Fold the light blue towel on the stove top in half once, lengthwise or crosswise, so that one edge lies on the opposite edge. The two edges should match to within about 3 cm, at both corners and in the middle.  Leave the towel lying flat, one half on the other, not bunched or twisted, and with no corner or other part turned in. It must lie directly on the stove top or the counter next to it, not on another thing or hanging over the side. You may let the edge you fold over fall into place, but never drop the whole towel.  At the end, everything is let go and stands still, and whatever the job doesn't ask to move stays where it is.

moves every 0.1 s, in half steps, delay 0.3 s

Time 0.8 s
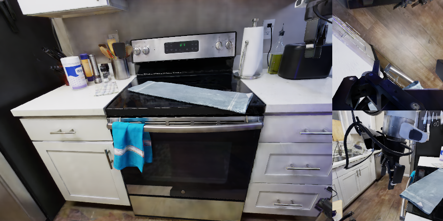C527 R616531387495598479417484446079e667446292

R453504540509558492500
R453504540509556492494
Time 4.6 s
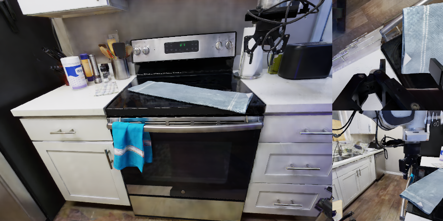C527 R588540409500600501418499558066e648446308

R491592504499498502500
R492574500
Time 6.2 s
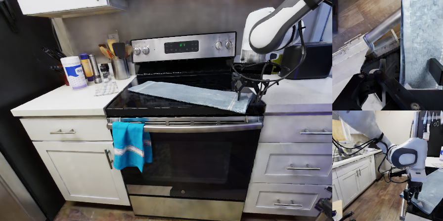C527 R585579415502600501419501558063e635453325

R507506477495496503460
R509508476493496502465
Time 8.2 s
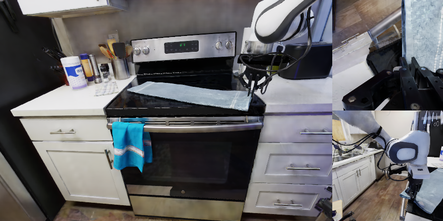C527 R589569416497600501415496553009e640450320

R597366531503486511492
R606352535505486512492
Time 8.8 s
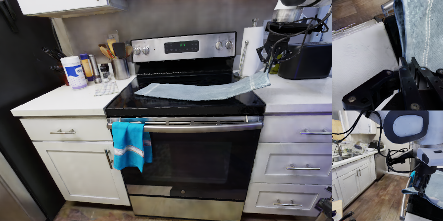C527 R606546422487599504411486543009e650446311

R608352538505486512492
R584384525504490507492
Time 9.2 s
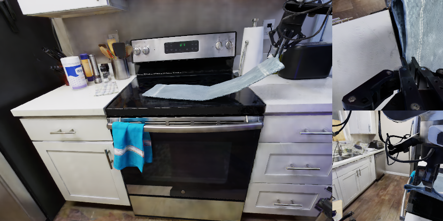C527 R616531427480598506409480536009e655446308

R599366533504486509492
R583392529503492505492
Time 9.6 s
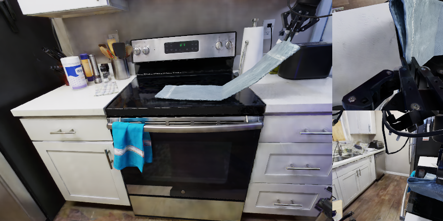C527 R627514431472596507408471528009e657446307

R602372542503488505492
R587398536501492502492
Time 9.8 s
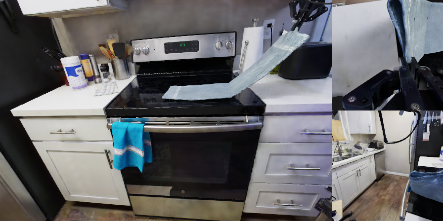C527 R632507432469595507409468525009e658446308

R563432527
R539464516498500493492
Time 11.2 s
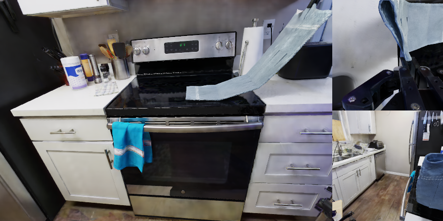C527 R645491437466594506408465519009e656447316

R496498499
R496498499
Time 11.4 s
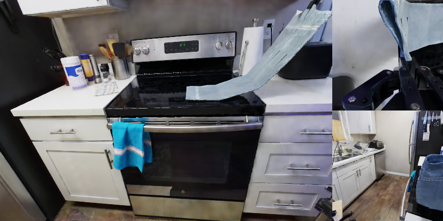C527 R645491438466594506408466519009e656447316

R496498499
R496498499
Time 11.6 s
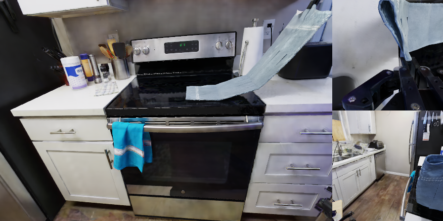C527 R645491438466594506408466519009e656447316

hold
hold
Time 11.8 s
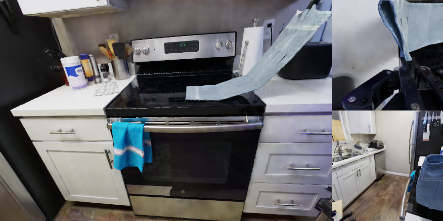C527 R645491438466594506408466519009e656447316

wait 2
R471504506
R442510512502498501492
R417514520501496502492
R431516522
R430520525
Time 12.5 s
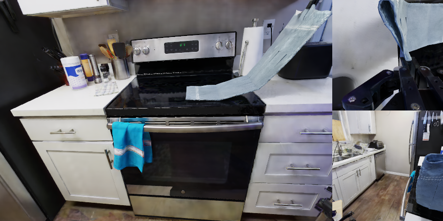C527 R642491437466594506408466519009e656447316

R426524531503498503492
R415524534
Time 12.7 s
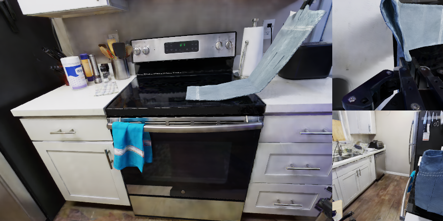C527 R635492438466594505408466518009e655447317

R428520531
R426522533502500507492
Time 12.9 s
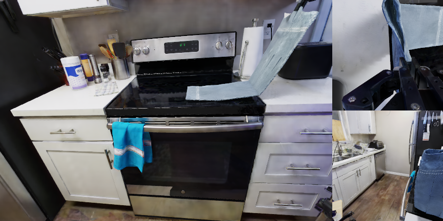C527 R631493439466594505407466517009e654448318

R422522533502500507492
R412522537502498507492
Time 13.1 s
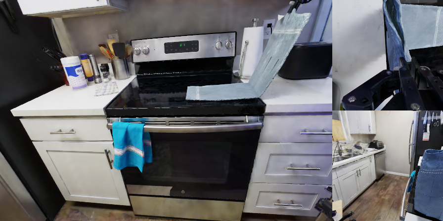C527 R625494440467594505407466516009e652448318

R428518533500498506492
R425522534
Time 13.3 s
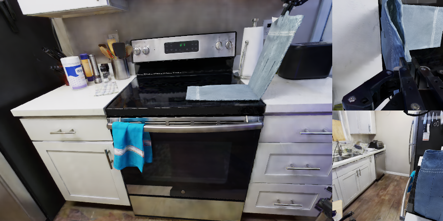C527 R621495441466594505407466516009e651448319

R420526537
R412528539502500507492
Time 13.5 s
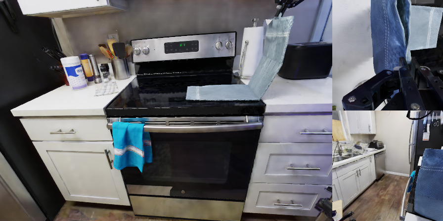C527 R614496442465594505407465514009e650449321

R427524535503500505492
R425528534
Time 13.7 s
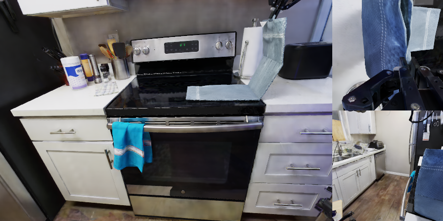C527 R610497443465594504407465514009e648449322

R421532535
R410538538
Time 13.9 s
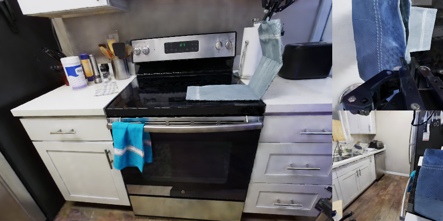C527 R603499444465593504408464514009e646450324

R427536537
R424542538
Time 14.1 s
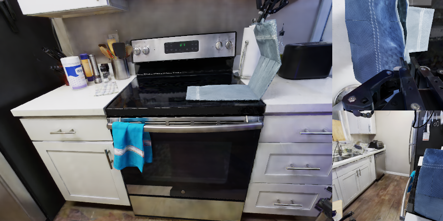C527 R598500445465593504408464514009e645451325

R422544540
R412544539
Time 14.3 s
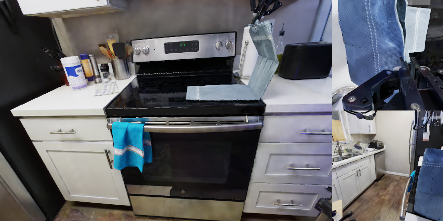C527 R592502445465593504408464513009e643452327

R428534533
R428536533
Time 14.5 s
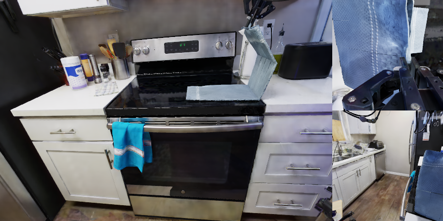C527 R587504447465593504408464513009e641453328

R426540533
R417546534
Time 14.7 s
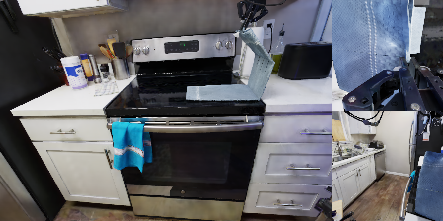C527 R581507448465593504407465513009e638454330

R433540530
R430546532
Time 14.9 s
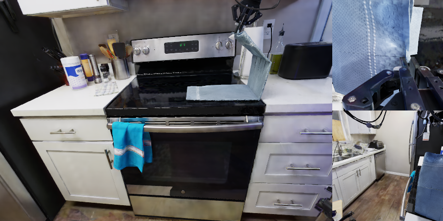C527 R576509448465593504407465513009e636455332

R428552531
R420558533
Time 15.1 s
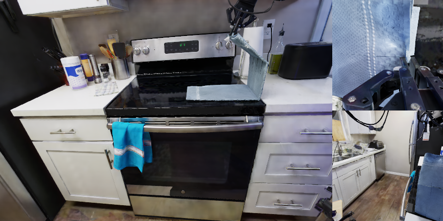C527 R571512449465593505407465513009e634457333

R435550529
R435556529
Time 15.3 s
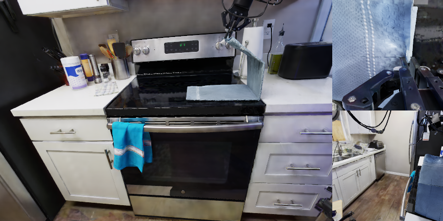C527 R566514450465593505407464513009e632458335

R435560529
R429568529
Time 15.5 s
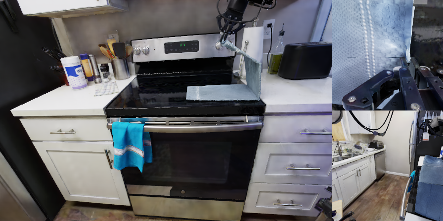C527 R561518451465593505407465513009e630460336

R442558527
R442564527
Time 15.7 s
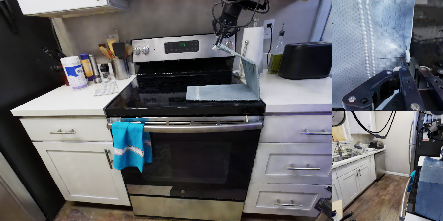C527 R558520451465594505407465513009e628462338

R442570527
R438578528
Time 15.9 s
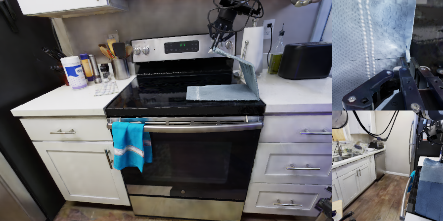C527 R552525452465593505407465513009e625464339

R451568525
R449574525
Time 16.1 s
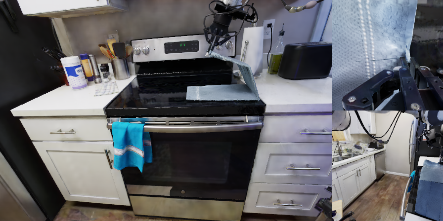C527 R548529452465593505407464513009e623466341

R449578525
R445588525
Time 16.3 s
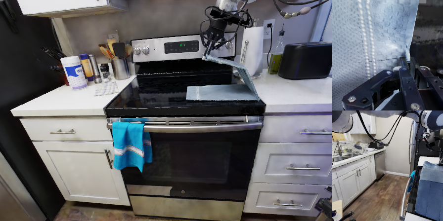C527 R544533453465593505407464513009e621468342

R458576523
R461584526
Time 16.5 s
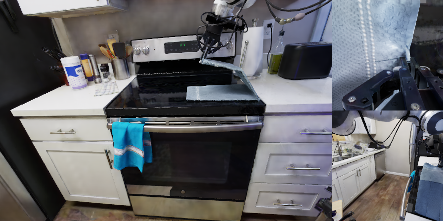C527 R540537454464593505408464513009e619471344

R463590527
R459598528
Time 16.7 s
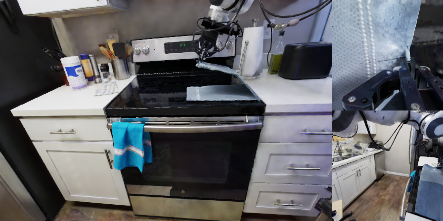C527 R536542454464593505408464513009e617474345

R466580525
R466584525
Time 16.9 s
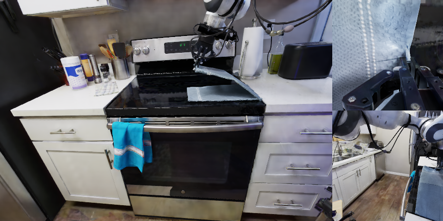C527 R533546454464593505408464513009e615477347

R464586525
R458592523
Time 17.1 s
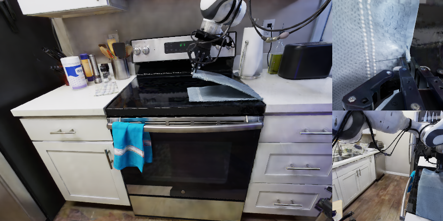C527 R530553455465593505408464513009e613480348

R464576523500502506492
R467572522500502506492
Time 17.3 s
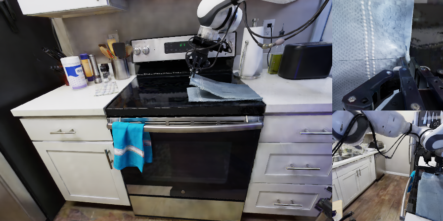C527 R528558455465594505407465513009e611483350

R469568520500502506492
R474560519500502506492
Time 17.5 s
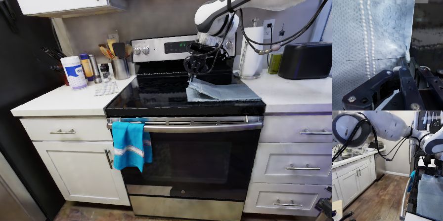C527 R526564456466594505407465513009e610486351

R474556517500502508492
R477546516500502508492
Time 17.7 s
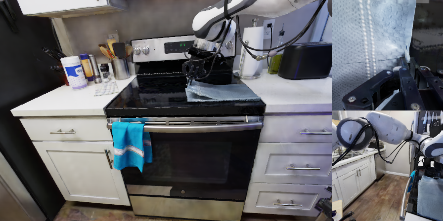C527 R524567456466594505407466513009e609489352

R478540517502502509492
R481532515502502509528
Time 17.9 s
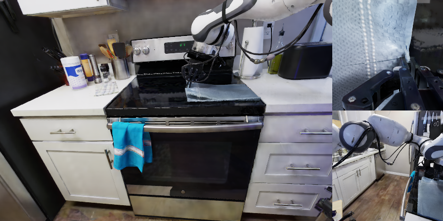C527 R524569456466594504407466513009e608490352

R482528513502502509528
R482526513502502509526
